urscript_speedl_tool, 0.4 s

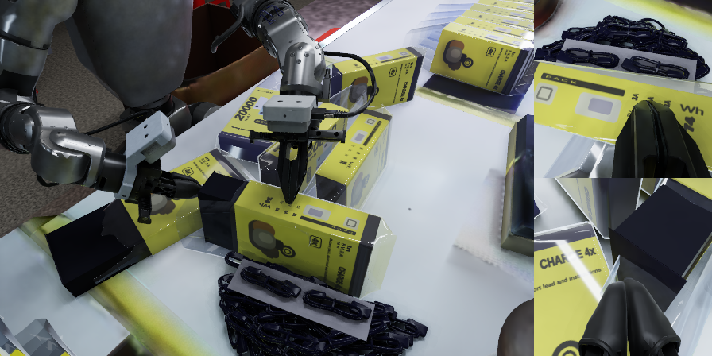R -115 367 355, 81 55 22, 28 -3 -96, 0. L 11 329 305, -13 64 -75, -98 6 21, 0. Camera 446, -3 70 71, 100 5 0

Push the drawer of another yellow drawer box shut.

speedl(in_tool([-0.002, 0.000, 0.000, 0.00, 0.00, 0.00]), a=5) # right
rq_move(255) # right
speedl(in_tool([0.000, 0.001, -0.001, 0.00, 0.00, 0.00]), a=5) # left
rq_move(255) # left
